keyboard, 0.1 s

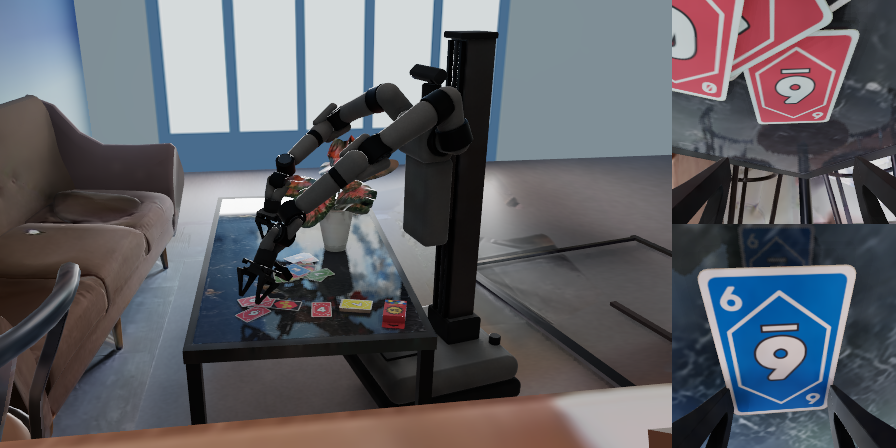R -234 764 1987, -17 98 2, -35 -4 -94, 53. L -234 764 1520, -36 85 -39, 72 -1 -70, 68. Camera 820, 0 34 94, 100 0 0

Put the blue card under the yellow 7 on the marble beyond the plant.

R> a4 f1 w7 e2 x3
